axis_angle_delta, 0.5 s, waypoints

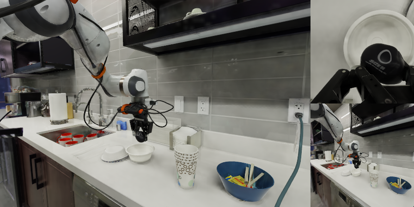R 619 140 114, 3 0 -100, -11 99 0, 52. Camera 103 -424 372, 74 67 -10, 67 -74 -1

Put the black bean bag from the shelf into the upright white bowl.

position: 0.2 0.7 -7.8; rotation: 0.25 -0.91 0.35 0.4; gripper: 1.2
